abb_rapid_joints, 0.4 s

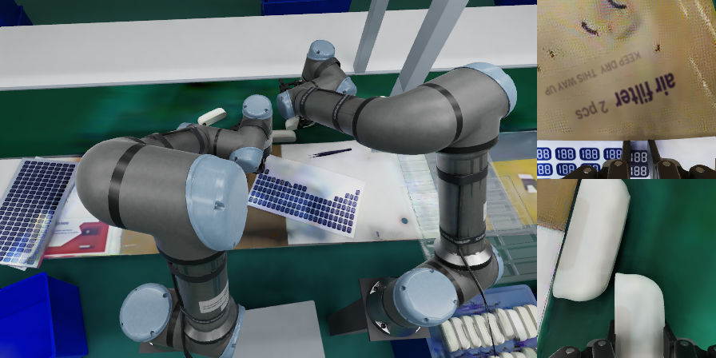R joints -65 -126 -90 -52 99 -79, 647 -100 13, -5 15 -99, 97 24 -1, 39. L joints -105 -109 -118 -43 90 -83, 457 45 18, 0 0 -100, 93 -38 0, 18. Camera -82 36 949, 47 -1 -88, -5 -100 -1
T_ROB_R: MoveAbsJ [-65.0,-126.4,-90.2,-52.1,99.0,-78.7], vmax, fine, tool0;
T_ROB_R: g_MoveTo 39.1;
T_ROB_L: MoveAbsJ [-104.8,-109.0,-117.7,-43.2,89.9,-83.0], vmax, fine, tool0;
T_ROB_L: g_MoveTo 17.8;

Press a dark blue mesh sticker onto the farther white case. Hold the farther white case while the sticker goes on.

T_ROB_R: MoveAbsJ [-64.9,-123.8,-88.7,-55.7,98.9,-78.2], vmax, fine, tool0;
T_ROB_R: g_MoveTo 0.0;
T_ROB_L: MoveAbsJ [-104.8,-107.7,-117.0,-45.2,89.9,-82.9], vmax, fine, tool0;
T_ROB_L: g_MoveTo 0.2;
